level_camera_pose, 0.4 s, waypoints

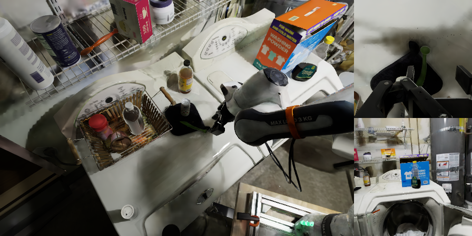R 146 693 376, -33 94 9, -32 -2 -95, 58. Camera 782, 0 86 51, 100 0 0
R536673344467594509468498405058

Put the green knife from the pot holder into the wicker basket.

R533674346465593512466500406058
